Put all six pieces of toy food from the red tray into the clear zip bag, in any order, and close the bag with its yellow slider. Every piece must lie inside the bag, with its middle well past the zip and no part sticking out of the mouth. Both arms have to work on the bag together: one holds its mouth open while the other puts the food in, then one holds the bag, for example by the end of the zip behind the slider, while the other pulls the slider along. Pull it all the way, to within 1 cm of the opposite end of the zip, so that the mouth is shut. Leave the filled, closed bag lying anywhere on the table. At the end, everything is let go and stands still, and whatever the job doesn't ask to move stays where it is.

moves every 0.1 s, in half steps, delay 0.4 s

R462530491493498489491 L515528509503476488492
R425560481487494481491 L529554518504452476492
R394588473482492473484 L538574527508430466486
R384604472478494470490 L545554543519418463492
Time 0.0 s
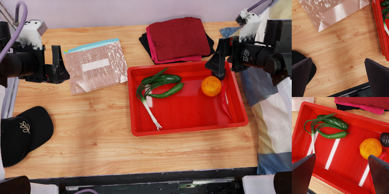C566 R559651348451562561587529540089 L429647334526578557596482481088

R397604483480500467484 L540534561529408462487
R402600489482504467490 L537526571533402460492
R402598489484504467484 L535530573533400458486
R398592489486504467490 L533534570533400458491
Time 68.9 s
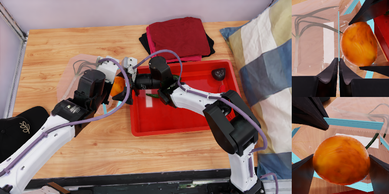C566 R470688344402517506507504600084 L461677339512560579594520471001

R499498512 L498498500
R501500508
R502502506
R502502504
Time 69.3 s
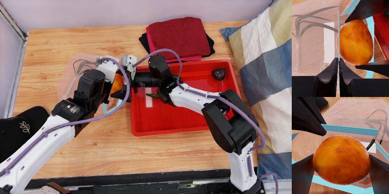C566 R469686346401513507508502600084 L461677339511559580594520472001

hold
hold
hold
R500502502500502500514
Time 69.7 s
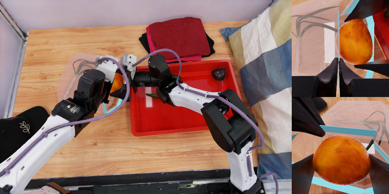C566 R468686346401512508508502600084 L461677339511559580594521473001

R500502502500502500506
R500502500498502500506
R502504500 L502502496
R502504500 L502502496
R502504500 L502504496
R502504500 L502504496
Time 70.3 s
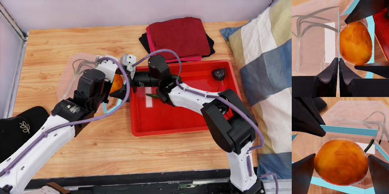C566 R468686346401512508508501600088 L461676340510558581594521473001

R502504500 L502504496
R502504500 L502504496
R502504500 L502504496
R502504500 L502504496
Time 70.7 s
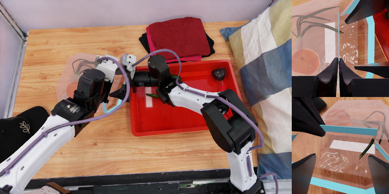C566 R468686346401512508509502600088 L461676340510558581594521473001

R502504500 L502504496
R502504500 L502504496
R502504500 L502502498
R502504500
hold
R502504500
R502504500
hold
R532492496
R565480494
R593468492
R612448498 L500496504
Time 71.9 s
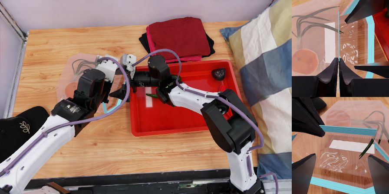C566 R468686346401512508509502600088 L461676339510559580594521473001

R617444492500502496500 L497492508
R612452477497504492500 L495492510506496500499
R613472465485516479492 L491490509506494502499
R613482459478528468492 L489490511506494502499
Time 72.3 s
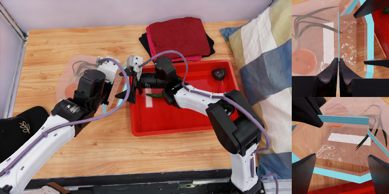C566 R479686347402513512513504599088 L461678338512561578593520470001

R619492462473540460487 L489492511506494502499
R627504462467548456493 L491492509504494500499
R633520465463552453489 L491492509504494500499
R643534465457556451493 L493494508
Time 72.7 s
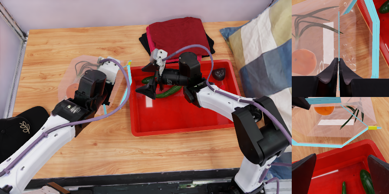C566 R499682349406523526528508596081 L462678338513561578593519469001

R643538463455558449488 L498496506
R641536459455558451493
R641526459457560453489
R639508467461560455493
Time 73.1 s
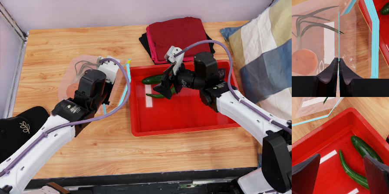C566 R518682347424545546556511582069 L462677339512560579593520471001

R636496471463562457488
R636490471465562458492 L500504498
R634496469463562457488 L500504498
R637506465461564457493 L500504498
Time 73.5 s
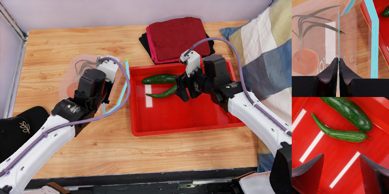C566 R541691343457573553582508557056 L462676339511559580594521472001

R637516463459564457489 L500504498
R637516461459566455493
R592502466470546470495
R546492473481526483500
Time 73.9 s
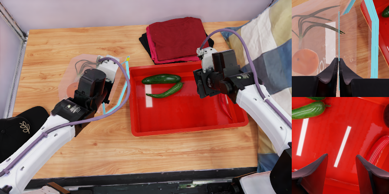C566 R565691341496588547597491524041 L462676339511559580594521472001

R510482477492510495500
R493480485
R488480493
R486480495
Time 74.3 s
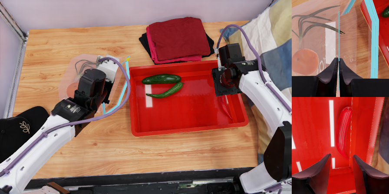C566 R580694338522592532597476503036 L462676339511559580594520472001

R486480495
R486484497
R488490497
R490492499
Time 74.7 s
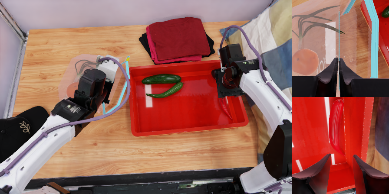C566 R581694337523592530597475501036 L462676339511559580594520472001

R492492501
R494496502
R496498502
hold
